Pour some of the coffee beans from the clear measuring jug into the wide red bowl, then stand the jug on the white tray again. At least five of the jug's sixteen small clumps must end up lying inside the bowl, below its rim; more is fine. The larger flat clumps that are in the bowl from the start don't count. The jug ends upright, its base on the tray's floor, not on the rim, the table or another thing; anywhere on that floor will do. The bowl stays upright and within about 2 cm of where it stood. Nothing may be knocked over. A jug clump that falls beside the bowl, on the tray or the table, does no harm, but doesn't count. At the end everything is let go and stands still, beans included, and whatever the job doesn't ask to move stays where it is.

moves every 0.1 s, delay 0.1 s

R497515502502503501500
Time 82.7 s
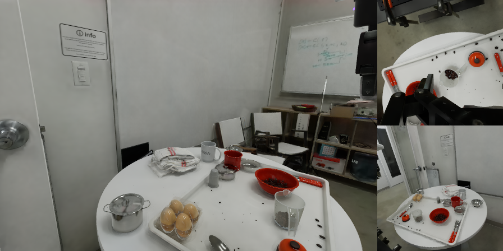C514 R584506332524597506421523443085e677405291

R494529505505506502500
R493532505505507502500
R492540507507509503500
R491542509508510503500
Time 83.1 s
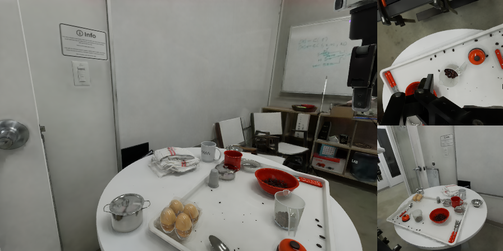C514 R583512332522597508418523448085e675405292

R490545510509511504500
R490548510510512504500
R490549510510512504500
R490549510510512504500
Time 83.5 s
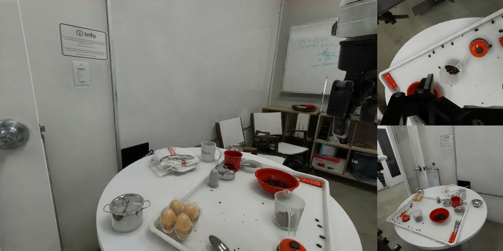C514 R580525335519597514412523459085e669405296

R490549510510513505500
R489550510510514505500
R489549510509514506500
R489549509509515506500
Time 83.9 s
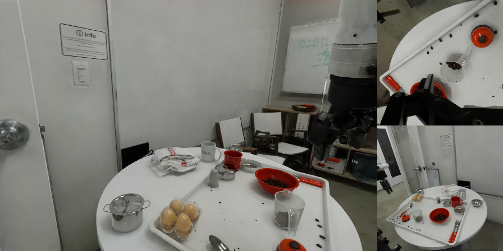C514 R578539338517596522407523473085e661406303

R489550509510515506500
R490544508509514506500
R489545509509515506500
R487545512510517507500
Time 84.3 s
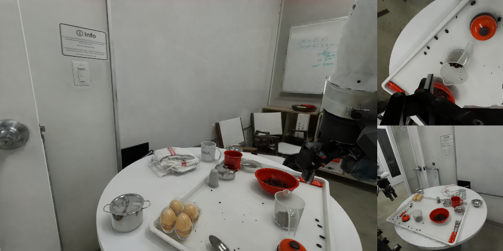C514 R577553341516594531403521488085e651409313

R486536511508514506500
R486539510509515507500
R486538511511516507500
R488530510509513506500
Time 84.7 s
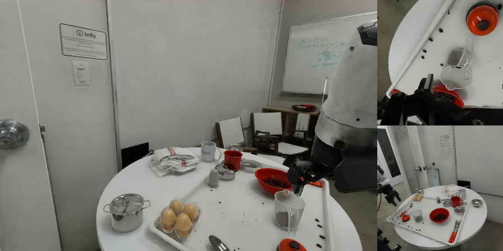C514 R576564344515592537401515504085e642415321

R490529510510513505500
R491525512510513504500
R492523513511513504500
R492516511509509503500
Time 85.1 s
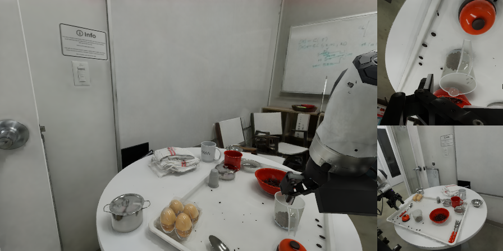C514 R575573346516589542402509518085e635420325

R493514510508507503500
R494511511507506502500
R495510511507506502500
R496509511507505502500
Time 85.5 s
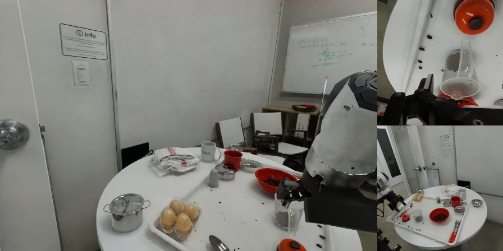C514 R575578348517587546404504527085e630424327

R495509510506505502500
R496509510506505501500
R496508510506505501500
R495506509505503501500e488507492
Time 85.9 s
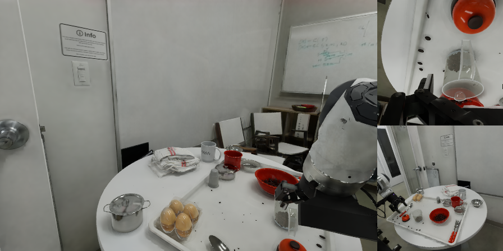C514 R575580349518586548405502531085e628426327

R495504507505502501500e490505492
R494501505504501501500
R493500502
R494499503
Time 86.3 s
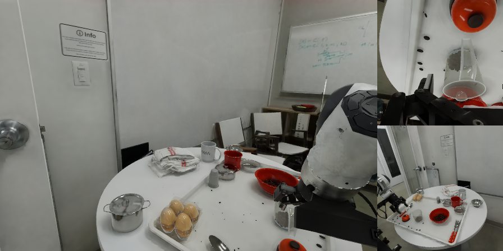C514 R575581350519585550406501533085e626427326

R495499504
R496500504
R497500502
hold
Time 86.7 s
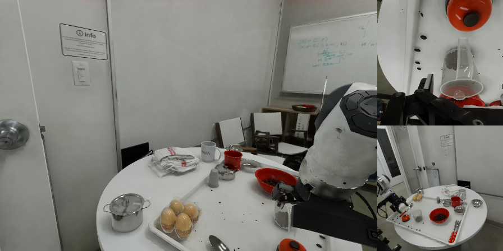C514 R574581351518584551406500534085e625427326

hold
hold
hold
hold
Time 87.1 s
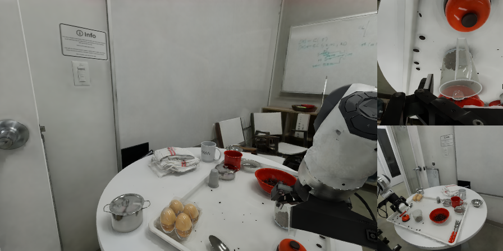C514 R574581351518584551406500534085e625428326

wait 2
R502509506
R503518512500499500500
R504527517
R504533518
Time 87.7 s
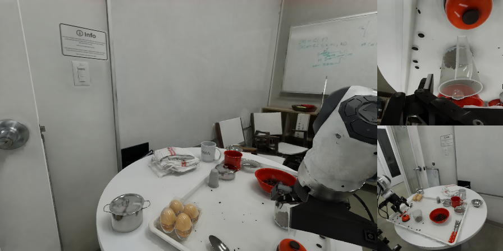C514 R575583353518583553406499533085e624429326

R502531513
R501527509497500501500e486517505
R499520505497500501500e490512501
R498514502497499501500
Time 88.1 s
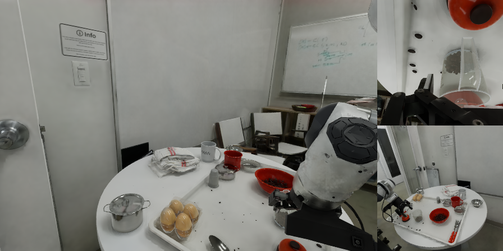C514 R577591358519582553406500533085e620434329

R496508499497499502500
R496505498497499502500
R497504498498500502460
R498503497498500502460e498500496
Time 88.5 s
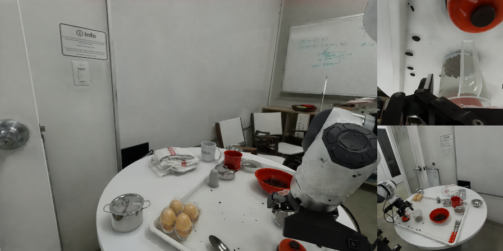C514 R576593360519583553406500533083e619436329

R498503496498500501460
R498503496497500501460
R499503496497500501460
R500502497497500501460
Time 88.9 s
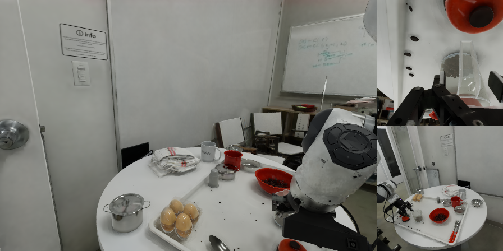C514 R576593359518583553405500532052e618436328

R501502498498500500460
R501501498499500500462
R502500498499500499470
R502500498499500499476
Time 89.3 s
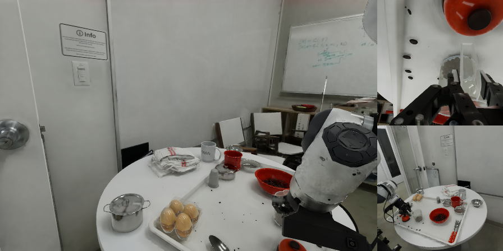C514 R576594359517584552405499532025e618436329

R502500498499500499476
R501500498500500499476
R501500499
hold
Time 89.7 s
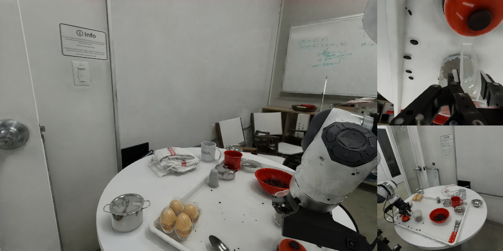C514 R576594359518584552406500533025e618436328

hold
hold
R501491500
R501483500
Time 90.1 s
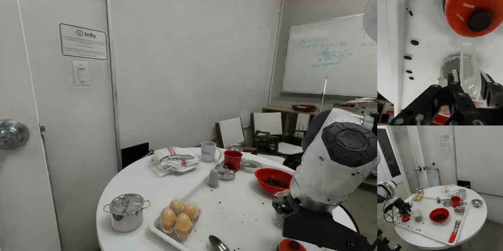C514 R576594359518584551405500533025e618435328

R501471501
R501459501
R502454501
R504454501
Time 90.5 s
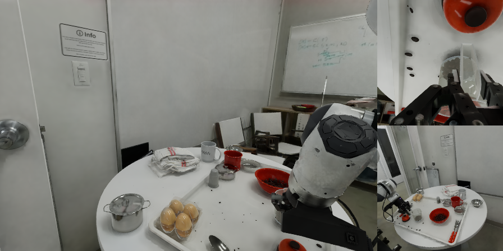C514 R575590358519585550406501533025e620433327

R506461502
R508469502e520477487
R508478503e515483490
R507484503
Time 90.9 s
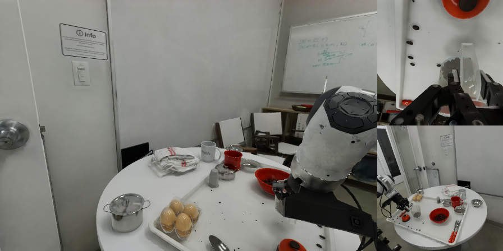C514 R574582358518585550405501533025e624428325

R506487502
R505488503
R504488503
R504489503
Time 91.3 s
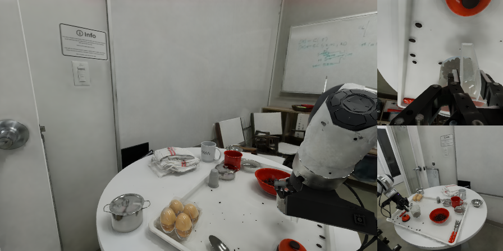C514 R575581358518584550405501533025e625426324

R503491502
R502494501
R501498501
hold
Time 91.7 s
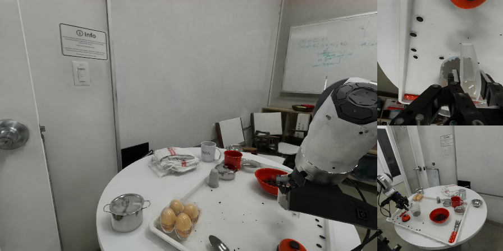C514 R576578359518584552405500533025e627425323

R500502500
R499503500
R499502500
R499502500
R499502500
R499502500
R499502500
R499502500
R499502500
R499502500
R499502500
R499502500
R498502500
R498502500
R498501501
R497501501
R497500501
R498500501
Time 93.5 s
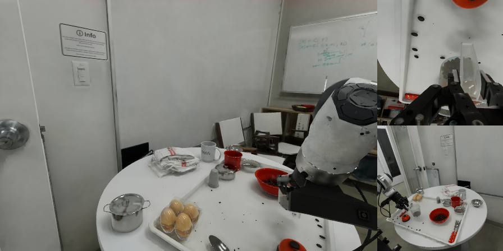C514 R576578359518584552405500533025e627425323

hold
hold
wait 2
R499489501494501502490
R498477502489502504490
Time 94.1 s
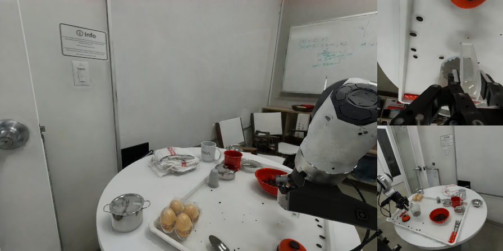C514 R576578359518584552406500533025e627425323

R496469505482503507490
R496462508479503510490
R499462510477503511490
R503466510477503511490
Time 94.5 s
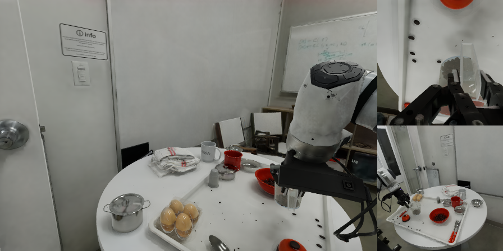C514 R573573361516592536407502537025e633422326

R505471509478504511490
R504476510479504511490
R504480512480505512490
R503482515480505512490
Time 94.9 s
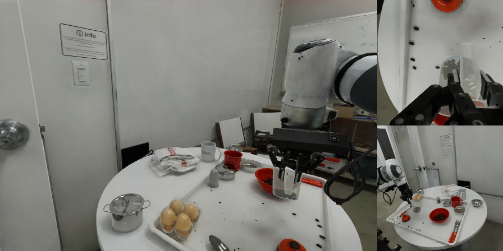C514 R572566366507599509409503542025e643418331

R503484519481506513490
R501486524481507513490
R500487528481508514490
R499490530480508513490
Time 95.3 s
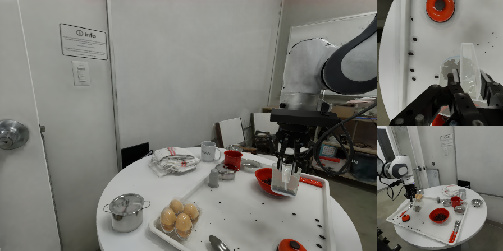C514 R573563371496600491412501548025e649417336

R499494531479508513490
R498497532478508514490
R497500533478508515490
R498502534478509515490
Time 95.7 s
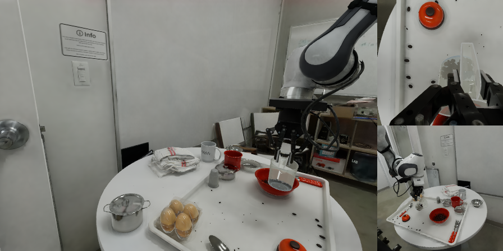C514 R574560380482594472416500555025e655420344

R499503534478509516490
R499503535479509517490
R501503535479509518490
R502502535479509518490
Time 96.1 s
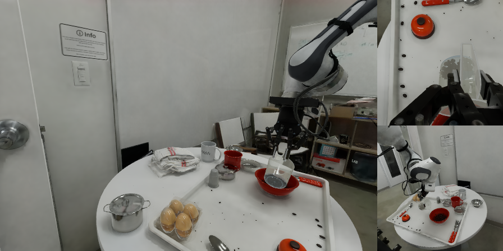C514 R576561389466583456421501561025e662427356

R504499534479509518490e527540539
R504497534480509519490e527541537
R506497533480508519490
R510498532481508519490
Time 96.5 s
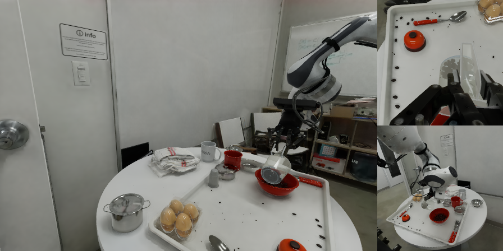C514 R579561398449565444426500568025e670437367

R512501530481507519490
R513502528482506518490
R510503523486505514490
R508503519488504512490
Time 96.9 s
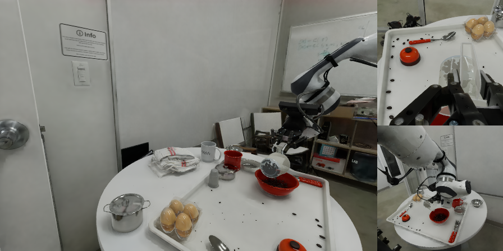C514 R583561405435544438431500572025e678449375

R506502515489503510490
R506500513490502509490
R506500512491502508490
R508501512492502508490
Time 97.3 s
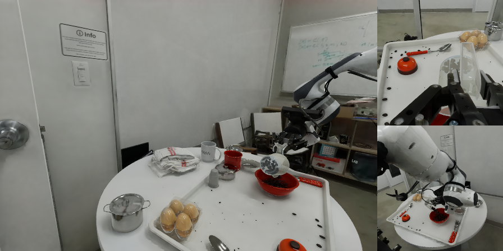C514 R585562408430530436433500574025e682459379

R509501512492502508490
R510501512492502507490
R508501510494502505490
R506501508496502503490
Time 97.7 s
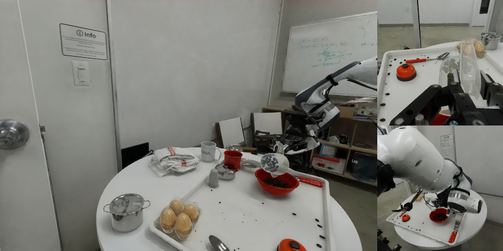C514 R586562410427520435433499575025e685466381

R504500505
R503499504
R502498503
R503497503
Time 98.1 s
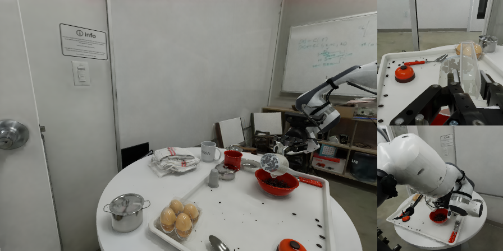C514 R587563411426517436434499575025e686469381

R503498502
R502499501
R502500500
hold
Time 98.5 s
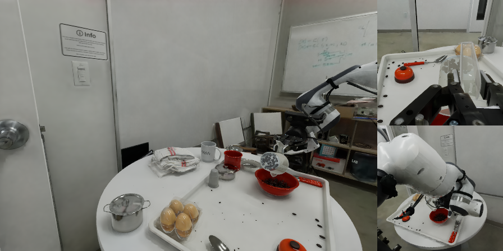C514 R587562412425517436434499576025e686469381

hold
hold
hold
hold
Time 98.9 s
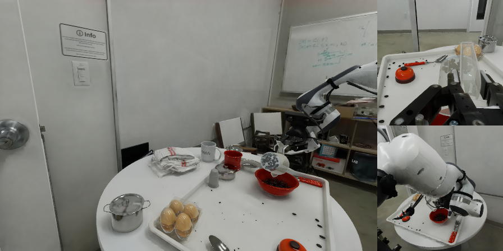C514 R587562412425517436435500576025e686469381

R496499496504499495490
R492498493508498491490
R487497487513497485490
R483496481517496481490
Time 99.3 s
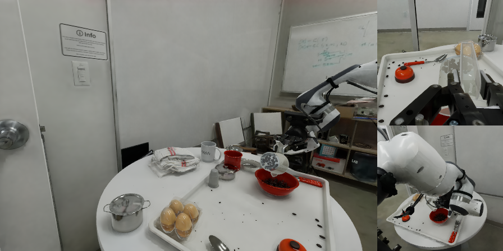C514 R587562412426519436435500576025e684467381

R482496473521494477490
R485496468522492476490
R489499464523492475490
R493501462524491476490
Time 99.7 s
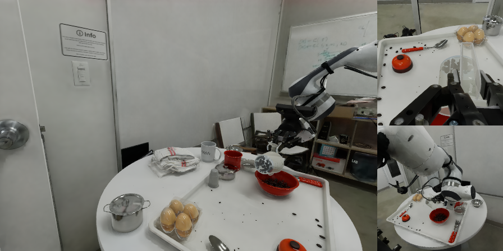C514 R579561408433541438432500573025e677454377

R497503461524491476490
R500504460525491477490
R502502460525491478490
R504500461525490479490
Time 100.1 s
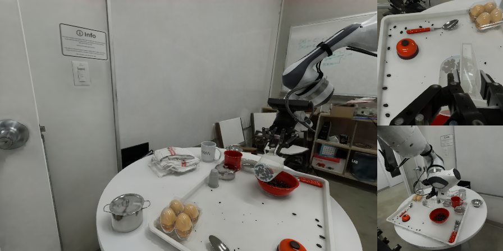C514 R573561398449565444426501568025e667440368

R506498461526490480490
R507497462526490480490
R509498463527490481490
R511498464527489482490
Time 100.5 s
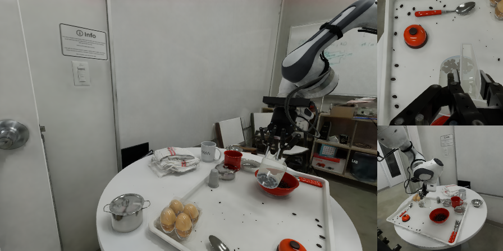C514 R570561387467583455421501561025e659429357

R512498465528489483490
R512499466528489484490
R512500468528489486490
R511500469527489487490
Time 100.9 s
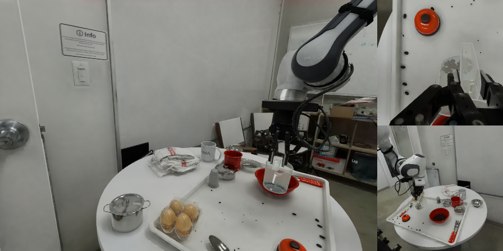C514 R570562376488596476415503553025e651421343

R511501472526490489490
R510501474524490491490
R509503477523490492490
R508504478521491493490
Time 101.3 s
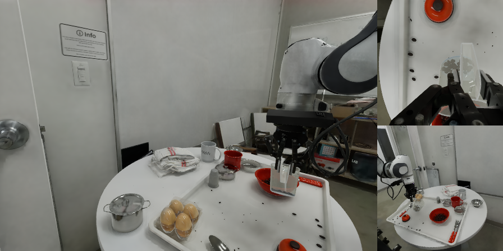C514 R572564369501600496412503547025e646418334

R507506480520491494490
R505508480519491495490
R505512481519491495490
R505515481519491495490
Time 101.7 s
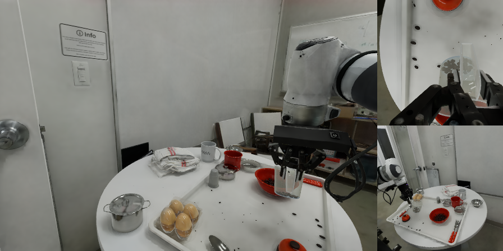C514 R573566365510598517409501542025e642417328

R505520482518492494490
R505525483518492493490
R504530485517493493490
R501533488516493493490
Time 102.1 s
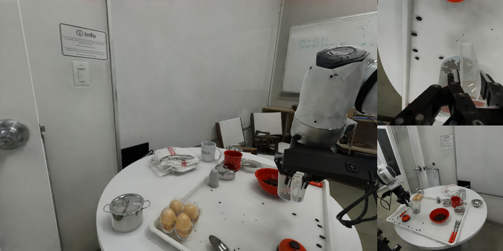C514 R576570361515592537408499539025e636419324

R497537491513493494490
R495540493510493495490
R494541495505494497490e463529495
R495539496502495498490e467527495
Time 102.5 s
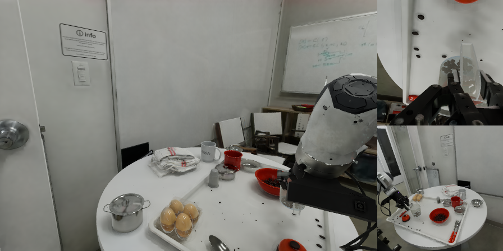C514 R577578360519585550407499537025e628424322

R494531495500495499490
R493528493499494500490
R493525491498494500490
R494524490497494500490
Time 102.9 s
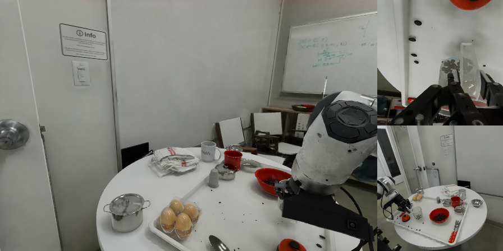C514 R577585361521582553407499537025e621429321

R494521490497494500490
R495520489497494500490
R495520489497494501490e487511492
R495519488497494501490e487511490
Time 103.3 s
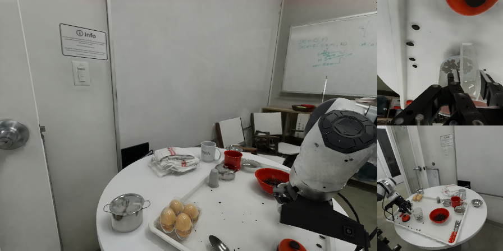C514 R577588362521582553407499537025e619432321

R496519488497494500490
R496518488497494500490
R496516488496495500490
R497514488496495500490
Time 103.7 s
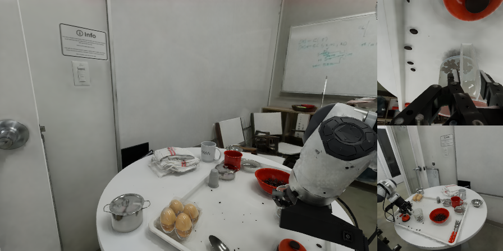C514 R577590362520582554407499536025e617434319

R497512488496495500490e494506495
R497511488496495500490
R497511487496495500490
R498511487496495500490
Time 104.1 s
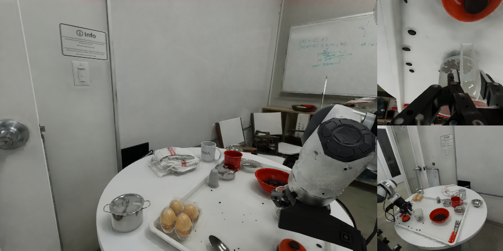C514 R576591362519582553407498536025e616434319

R500509489497496499490
R501506493498497499490
R501503497499497499490
hold
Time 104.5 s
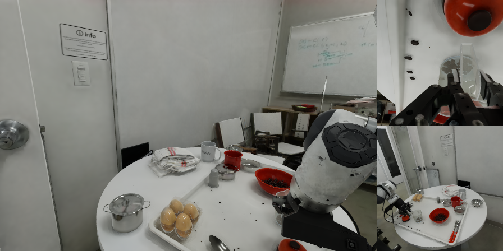C514 R576594359518584552406499534025e615435318

hold
R501500500499499500537
R501500500499500500537
R501500500499500500537
